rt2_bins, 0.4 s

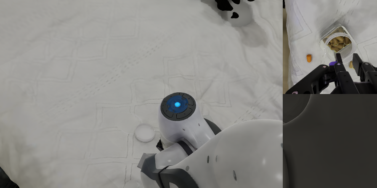R 544 -107 141, 3 -18 -98, 93 37 -4, 24. Camera 268 243 1011, 49 -37 -79, -61 -80 0

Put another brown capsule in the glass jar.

0 171 74 117 149 131 116 184
